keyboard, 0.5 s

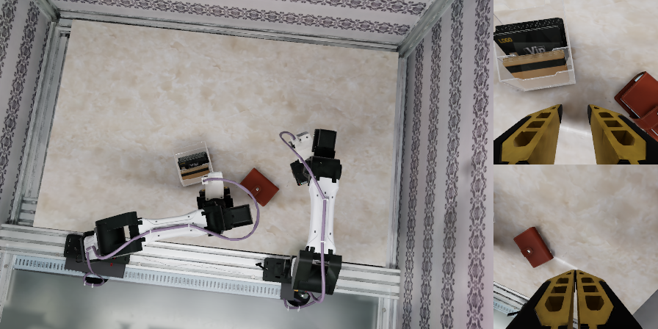R 161 1318 229, -13 97 20, 93 5 37, 0. L -99 1402 171, -7 80 59, 99 1 11, 34. Camera 1451, 0 98 18, 100 0 0

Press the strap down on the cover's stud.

R> a1 f1 L> a14 f5 w6 k1 q5
